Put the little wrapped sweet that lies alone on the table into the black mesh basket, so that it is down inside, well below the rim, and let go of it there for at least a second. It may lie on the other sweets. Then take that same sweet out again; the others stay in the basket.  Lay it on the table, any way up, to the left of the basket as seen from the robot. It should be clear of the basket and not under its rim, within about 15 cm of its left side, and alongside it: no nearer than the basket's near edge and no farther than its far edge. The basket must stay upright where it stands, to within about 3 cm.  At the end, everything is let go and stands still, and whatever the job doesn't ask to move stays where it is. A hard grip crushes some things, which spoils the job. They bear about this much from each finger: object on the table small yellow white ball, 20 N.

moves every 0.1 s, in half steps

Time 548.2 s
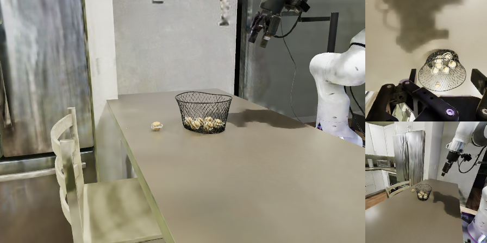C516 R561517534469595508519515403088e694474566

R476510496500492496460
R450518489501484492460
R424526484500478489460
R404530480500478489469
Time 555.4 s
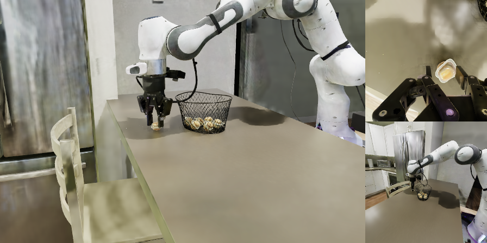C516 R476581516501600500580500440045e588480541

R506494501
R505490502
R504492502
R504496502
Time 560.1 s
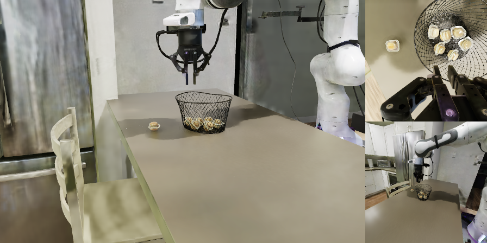C516 R507544512501600502600499505020e620460548

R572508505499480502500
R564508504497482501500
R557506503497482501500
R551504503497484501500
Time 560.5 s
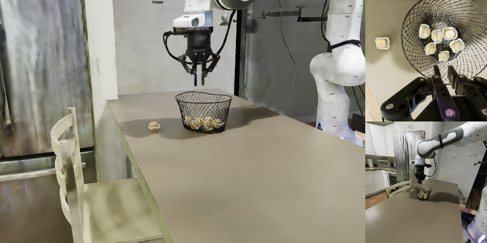C516 R513545513501600502599499511020e625458549

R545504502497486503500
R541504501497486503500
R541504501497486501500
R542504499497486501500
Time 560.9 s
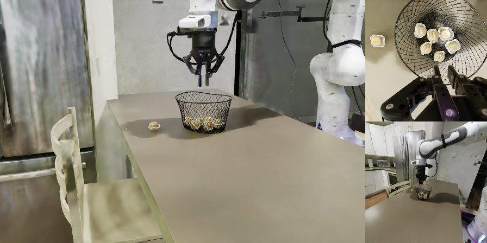C516 R517546513501600503599499514020e629457549

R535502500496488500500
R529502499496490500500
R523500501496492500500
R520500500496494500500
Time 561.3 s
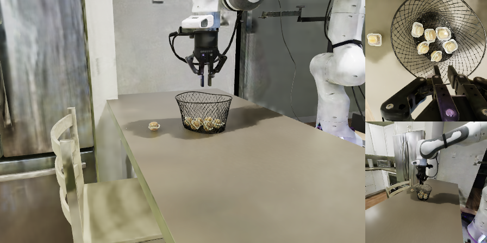C516 R518546513501600503599499516020e630457550

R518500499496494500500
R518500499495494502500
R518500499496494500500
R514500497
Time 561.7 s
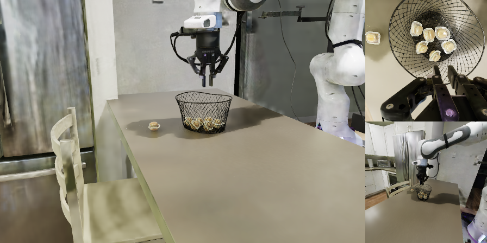C516 R520546513500600502598499518020e632457550

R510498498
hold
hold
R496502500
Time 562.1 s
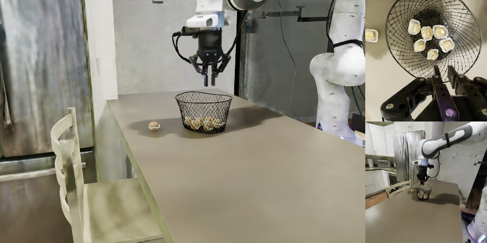C516 R521546513500600501598499519020e633457550

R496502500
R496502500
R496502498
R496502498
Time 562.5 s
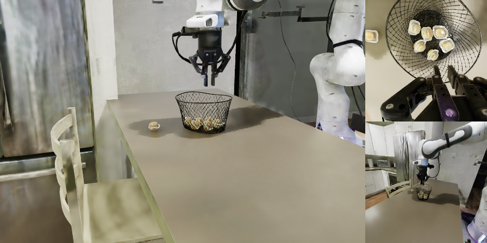C516 R521546513500600501598499519020e633457550

R496502498
R496502498
R496502498
R470504500500512500526
R445504500500524500526
R417504501500532500522
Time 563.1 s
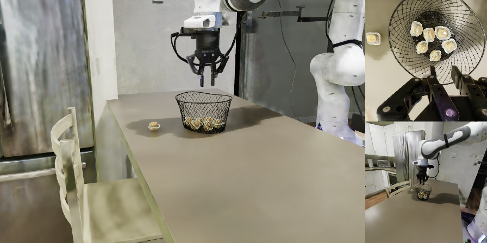C516 R518546513500600500599500514036e630457550

R400506498500536500513
R394506497503534499500
R390510498503534499500
R389512499503534497500
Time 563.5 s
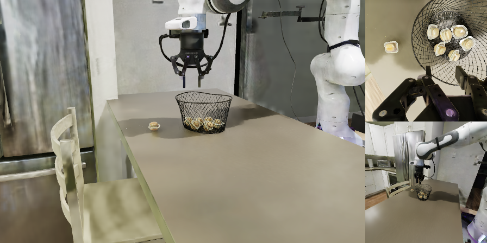C516 R505548513499600499600501500045e619460548

R394512502505532498500
R397516505506532496500
R399522506506534496500
R405522508506532496500
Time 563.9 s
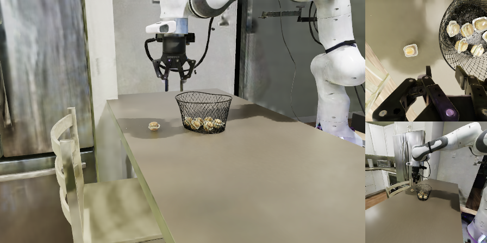C516 R491551512499600497599501486045e607465546

R409536508509534495500
R415544509509532495500
R422548508509532495500
R442536507509524495500
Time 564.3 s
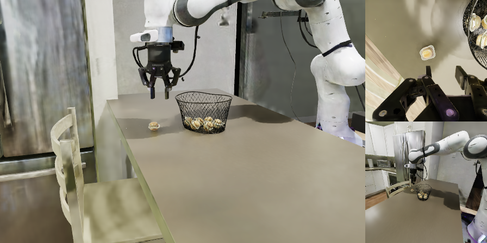C516 R479558513499600497596500473045e596472544

R458534506508522497500
R473530506508520497500
R482528505510518498500
R484526506510516498500
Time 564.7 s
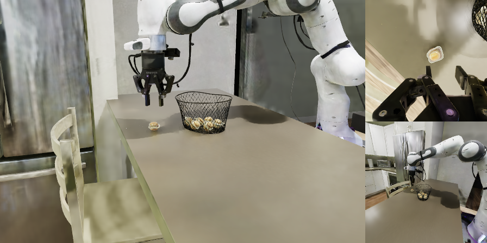C516 R476563513501600497594499466045e591476544

R485524504509514500500
R484520506509514500500
R485518504508512501500
R485518504508512501500
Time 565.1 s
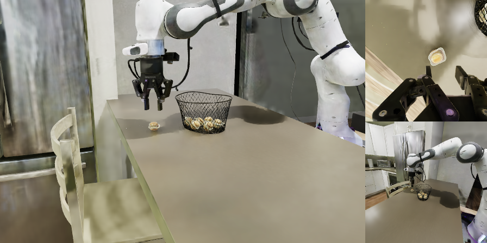C516 R475567513501600497592498462045e589478543

R485518504508512501500
R488516503508510501500
R488510503508508501500
R490504502508508501500
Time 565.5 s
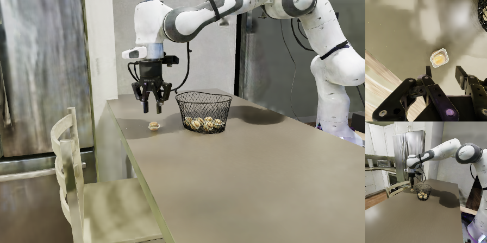C516 R474569513501600497592498460045e588479543

R490500502508506501500
R492498503508506501500
R492498503508506501500
R495500502508504501500
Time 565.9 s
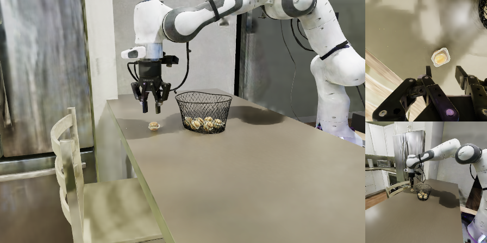C516 R473569513501600498591499458045e588479543

R497500503506502501500
R500500504
R502500505
R504498506
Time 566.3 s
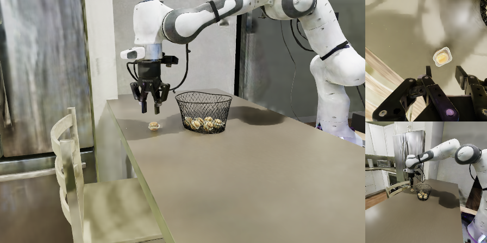C516 R472569513500600500590500457045e587480542

R505498504
R504498502
R504498502
hold
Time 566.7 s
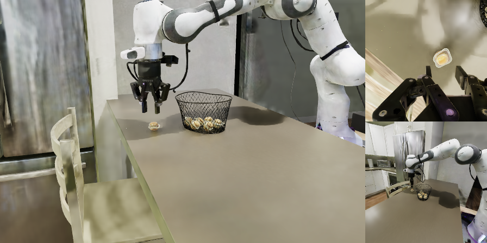C516 R473569514500600501590500457045e587480542

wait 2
R505518504
R509532510
R510540513
R508544512
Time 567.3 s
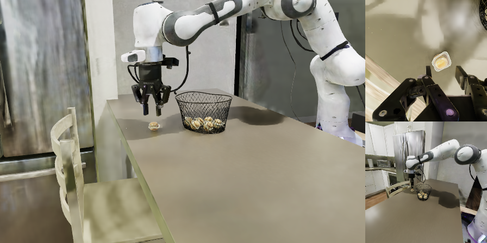C516 R474572515502600501590499457045e587480542

R503542508
R502536505
R501532503
R500526504
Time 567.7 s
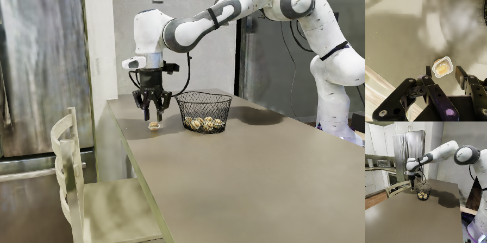C516 R474576515503600501590498457045e586481542

R500524504
R500524504
R499526502
R499522502
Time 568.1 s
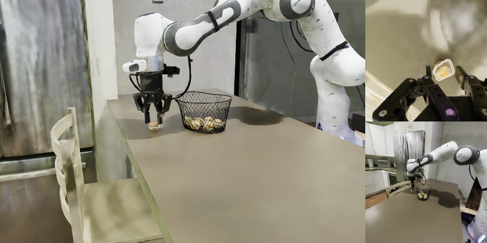C516 R474579516503600501590498457045e586481542

R499516502
R499510502
R499508502
R499506502
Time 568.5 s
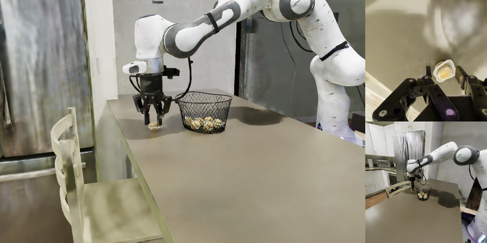C516 R474580516502600501590499457045e586481542

R501506503
R504502502
R504498502
R504494500
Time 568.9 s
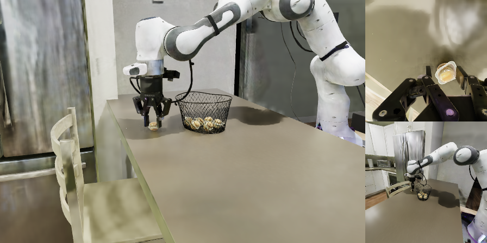C516 R474582516501600501590500457045e586481542

R504492500
R504492500
R504496500
hold
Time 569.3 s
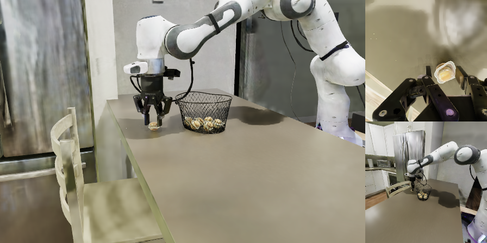C516 R474580516500600501590500457045e587481542

hold
hold
hold
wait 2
R498500499500500500475
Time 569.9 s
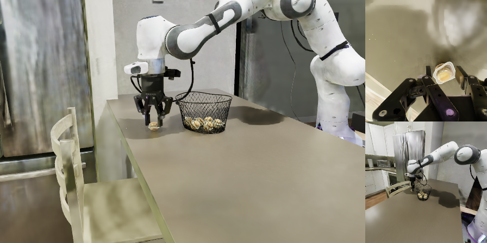C516 R474581516501600501591500458043e587480542

R498500499500500500475
R498500499500500500478
R498500499500500500487
hold
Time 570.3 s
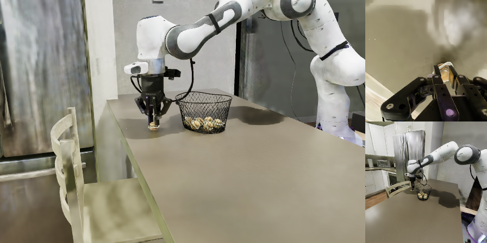C516 R474581516501600501591500458019e587480542

hold
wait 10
R498484499500490500500
R498470499500480500500
R501440498500472500500
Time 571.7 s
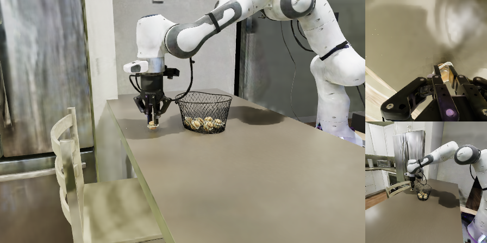C516 R474579515500600500593500463019e587480543

R508414501501468498500
R525382502502466496500
R540360504503466497500
R567360501503466497500
